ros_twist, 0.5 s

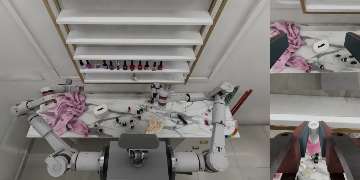R 565 -145 414, 85 0 -53, 3 -100 3, 15. L 425 390 559, 57 -3 -82, 0 -100 3, 78. Camera -114 18 1359, 55 0 -83, 0 -100 1

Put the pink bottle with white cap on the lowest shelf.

right_twist: {linear: {x: 0.006, y: -0.034, z: 0.084}, angular: {x: 0.03, y: -0.03, z: -0.02}}
right_gripper: {position: 0.000}
left_twist: {linear: {x: 0.000, y: 0.000, z: 0.000}, angular: {x: 0.00, y: 0.00, z: 0.00}}
left_gripper: {position: 0.078}
